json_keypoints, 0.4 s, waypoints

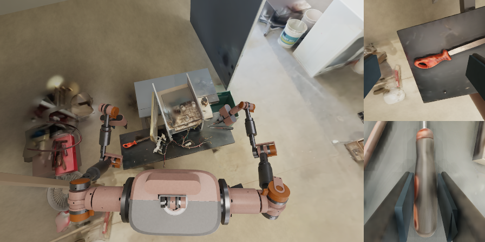R 575 -310 24, -1 36 -93, 90 41 15, 19. L 450 423 199, -1 0 -100, 0 -100 0, 78. Camera 18 -32 1353, 38 2 -92, 1 -100 -1
{"right": {"points": [576.8, -353.3, 135.3, 557.5, -317.6, 20.7, 592.9, -301.6, 26.4]}, "left": {"points": [451.7, 422.4, 318.5, 450.4, 373.6, 198.4, 450.2, 471.6, 198.6]}}

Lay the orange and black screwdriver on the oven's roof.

{"right": {"points": [540.6, -347.5, 189.9, 533.8, -308.6, 75.8, 559.0, -301.0, 80.1]}}
